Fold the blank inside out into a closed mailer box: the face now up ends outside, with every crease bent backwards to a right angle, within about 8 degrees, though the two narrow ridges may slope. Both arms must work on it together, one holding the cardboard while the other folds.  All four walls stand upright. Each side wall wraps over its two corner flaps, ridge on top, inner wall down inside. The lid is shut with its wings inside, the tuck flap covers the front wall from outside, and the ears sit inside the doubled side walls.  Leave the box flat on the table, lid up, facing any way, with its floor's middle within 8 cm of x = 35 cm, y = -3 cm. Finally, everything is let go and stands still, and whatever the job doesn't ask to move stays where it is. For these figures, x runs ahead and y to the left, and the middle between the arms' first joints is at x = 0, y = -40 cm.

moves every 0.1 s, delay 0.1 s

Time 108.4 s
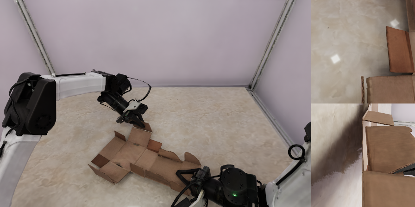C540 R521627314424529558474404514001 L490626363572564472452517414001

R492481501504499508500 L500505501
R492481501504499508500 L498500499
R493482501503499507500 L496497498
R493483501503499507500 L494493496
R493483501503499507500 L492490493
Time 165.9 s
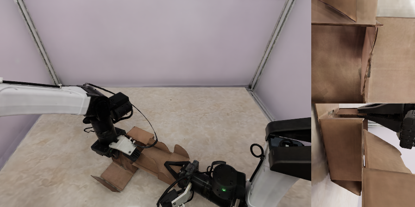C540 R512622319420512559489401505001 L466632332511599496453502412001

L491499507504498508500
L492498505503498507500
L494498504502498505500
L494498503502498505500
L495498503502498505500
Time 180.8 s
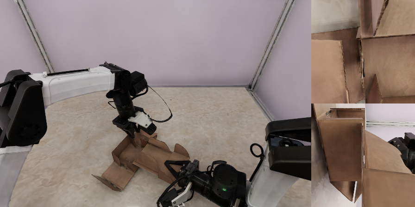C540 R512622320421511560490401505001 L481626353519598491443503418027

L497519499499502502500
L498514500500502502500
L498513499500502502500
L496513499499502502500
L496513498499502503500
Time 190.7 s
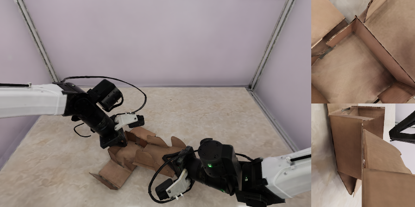C540 R510615321427539556466408519001 L476620336537592513539498408000

L514523539506446501500
L508535542504460502500
L508539541503470503500
L512522538506480500500
L514507537508487498500
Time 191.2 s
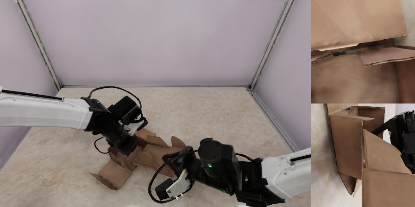C540 R510615321427539556466408519001 L480633341519595525579500439000

L516497537509491497500
L518496539509494497500
L518499539508495498500
L516503538507495499500
L515503537506496499500
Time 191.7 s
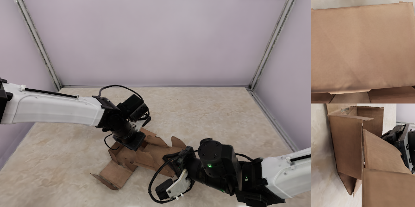C540 R510615321427539556466408519001 L484635347519594529583501444000

L513502537506496499500
L512497537505496500500
L511494538505497501500
L511491538504497501500
L510492537504498502500
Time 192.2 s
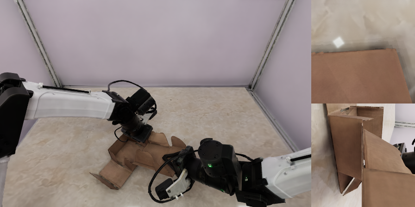C540 R510615321427539557466408519001 L490633356520593531584500445000

L508496534503498503500
L507500533503498503500
L502504525502498503500
L498506519502499503500
L495506514503499503500
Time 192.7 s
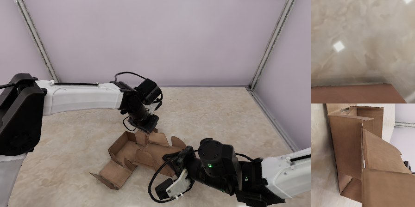C540 R510615321427539557466408519001 L495630364520593532584500446000

L497505514503499502500
L498504515504499502500
L498504515504499502500
L493485510508510497515
L488463502513521493515
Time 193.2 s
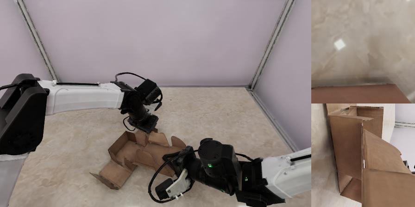C540 R510615321427539557466408519001 L494631364519593531584501446001

L487456498515538490525
L493445499518550487513
L505449505519562484519
L506467503518570487512
L505483496516575491519
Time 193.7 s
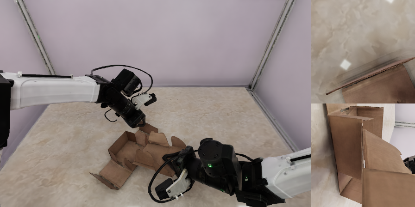C540 R510615321427539557466408519001 L487621366540587530553505415033

L505488492515578492512
L506491489513580493518
L502496483511581494511
L500500477506560496507
L497501471500540497500
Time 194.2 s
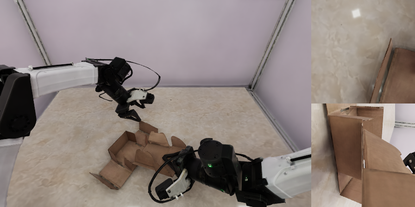C540 R510615321427539557466408519001 L487617373558581503472523407058

L497500469496522497500
L499496477496512497500
L502495485496506496500
L503495489496504497500
L503496491496502497500
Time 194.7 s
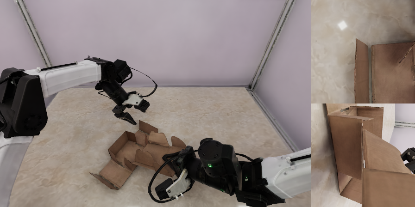C540 R510615321427539557466408519001 L485619368558581489450524417059

L502497494497501498500
L502497498
L501499500
L501499501
hold
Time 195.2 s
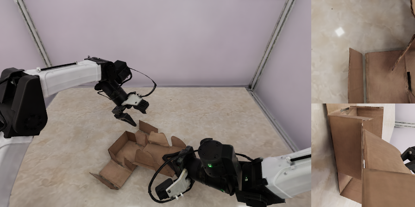C540 R510615321427539557466408519001 L486618366559579485449522417059

hold
hold
hold
hold
hold
L506505480493507507488
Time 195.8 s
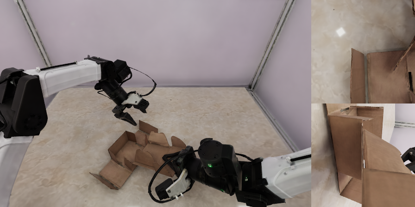C540 R510615321427539557466408519001 L486617366560579485449523417059

L512509459485515513488
L514519453484518513488
L510533448484517514500
L500542457487513512500
L496542475493508508500
